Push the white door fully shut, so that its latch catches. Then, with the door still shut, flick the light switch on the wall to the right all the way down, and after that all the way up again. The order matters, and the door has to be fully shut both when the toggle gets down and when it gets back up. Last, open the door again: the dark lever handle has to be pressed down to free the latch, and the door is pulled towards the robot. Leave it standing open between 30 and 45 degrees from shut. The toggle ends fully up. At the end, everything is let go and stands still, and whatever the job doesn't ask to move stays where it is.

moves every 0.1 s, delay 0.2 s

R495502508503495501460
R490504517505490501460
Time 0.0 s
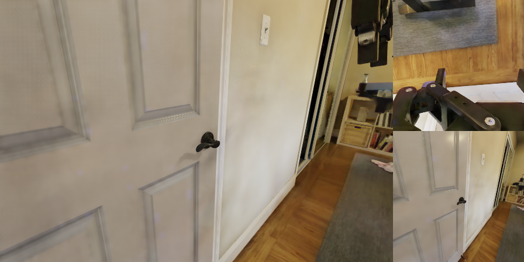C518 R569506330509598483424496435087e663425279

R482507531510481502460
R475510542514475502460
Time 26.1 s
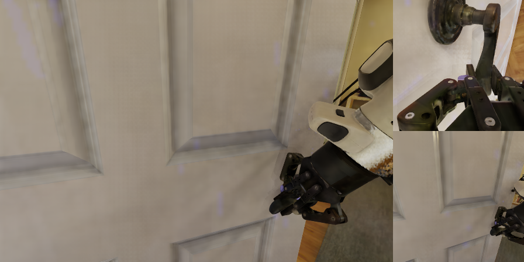C518 R543571326464585539520548415022e635431292

R509492444495507503490
R506492456496505503490
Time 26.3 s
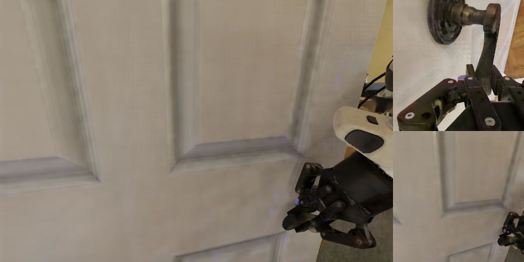C518 R545571317464585540516547413022e637430289

R504492466496504503490
R503492477497503503490
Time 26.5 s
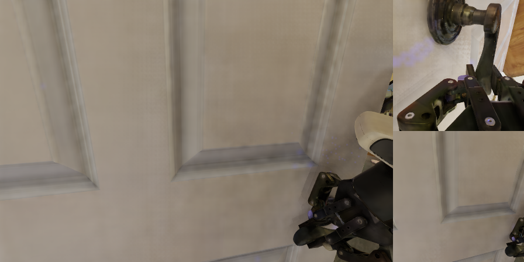C518 R546571310465585540513546412022e639429287

R502492485497502502490
R501492490498501502490
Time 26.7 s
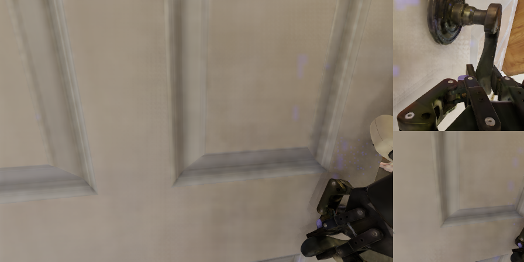C518 R547571307465585540512546412022e639429286

R501492492498501502490
R501492493
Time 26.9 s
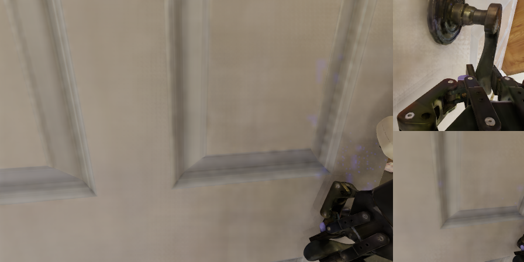C518 R547571306465585540511546412022e639429286

R501492493
R501492493
R501492493
R501494494499501500536
R501495495500500499536
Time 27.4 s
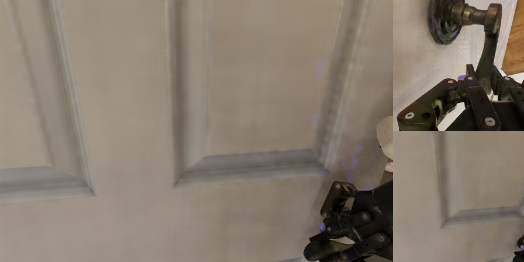C518 R547571306465585540511546412022e639429286

R504492493500500499536
R511492491500499498529
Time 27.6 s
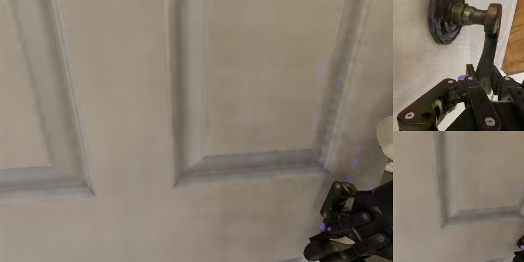C518 R546570306465585539510545412029e639429286

R520487488500499497520
R526479485500499497511
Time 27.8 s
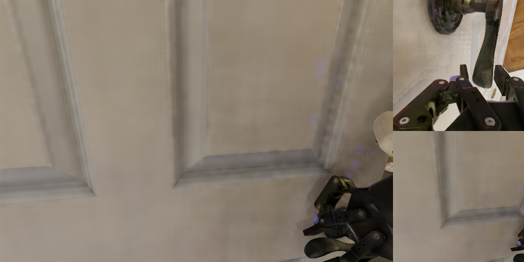C518 R544569305464584539510545411046e639429285

R531474483501499497500
R535472482501499497500
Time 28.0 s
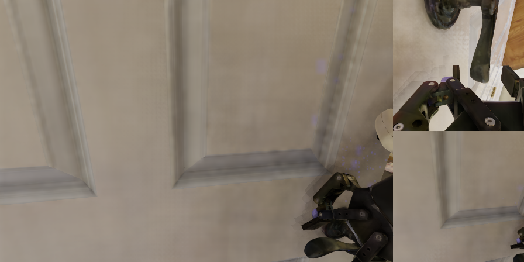C518 R543567303464585539510545411058e641428285

R536477486501499497500
R536482489501499497500
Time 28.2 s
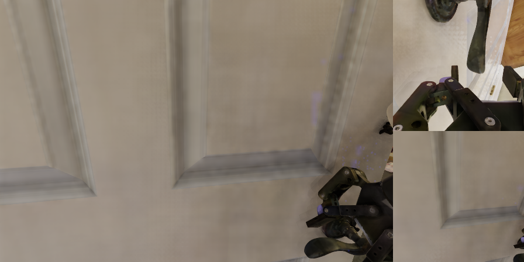C518 R544562300464585539509545411058e647427283

R532490495501499497500
R529497499501499497500
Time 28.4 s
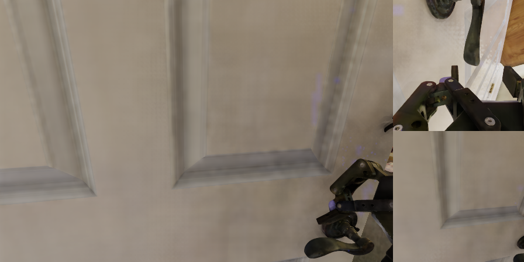C518 R545559298463584539509545411058e650426283

R526501501501499496500
R525504501501499496500
